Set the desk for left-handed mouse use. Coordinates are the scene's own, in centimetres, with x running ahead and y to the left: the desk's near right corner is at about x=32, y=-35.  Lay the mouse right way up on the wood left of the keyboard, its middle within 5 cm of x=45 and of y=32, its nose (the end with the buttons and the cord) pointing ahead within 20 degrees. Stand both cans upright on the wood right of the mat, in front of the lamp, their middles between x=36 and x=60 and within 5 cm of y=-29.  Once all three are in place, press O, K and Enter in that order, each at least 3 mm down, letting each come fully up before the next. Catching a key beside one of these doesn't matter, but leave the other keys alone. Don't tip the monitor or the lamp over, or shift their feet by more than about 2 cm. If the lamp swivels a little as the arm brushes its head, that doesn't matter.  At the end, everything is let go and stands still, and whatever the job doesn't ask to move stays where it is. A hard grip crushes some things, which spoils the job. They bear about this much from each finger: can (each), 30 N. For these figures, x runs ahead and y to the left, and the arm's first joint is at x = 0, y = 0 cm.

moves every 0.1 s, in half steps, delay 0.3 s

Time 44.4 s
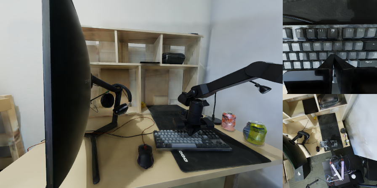C509 R564576363501599517600500498000

R500506500
R500508500
R500510498
R500500500
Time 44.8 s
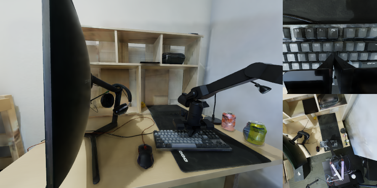C509 R564578363501599517600500498000

R500500500
R500500500
hold
hold
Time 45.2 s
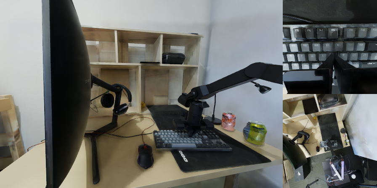C509 R564578363501599517600500498000

R500486500
R500470498
R484482482
R470506463
R477514470
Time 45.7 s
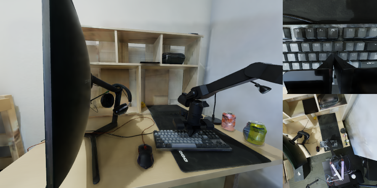C509 R564576362501599517600500498000

R493504489
R502496502
hold
hold
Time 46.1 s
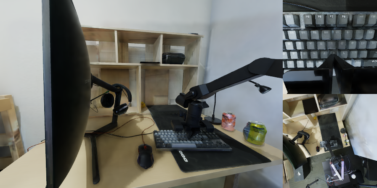C509 R560576357501599516600500498000

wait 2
R500504500
R500506500
R500510500
R500508500
R502508500
R502510500
